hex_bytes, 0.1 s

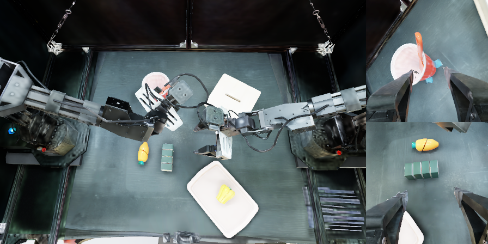R 35 640 174, -78 63 -5, 5 14 99, 65. L -61 609 311, 17 66 73, 68 46 -57, 43. Camera 778, -1 94 35, 100 1 0

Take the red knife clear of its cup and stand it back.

80080080080080080000080C80C83288C8187E65CC
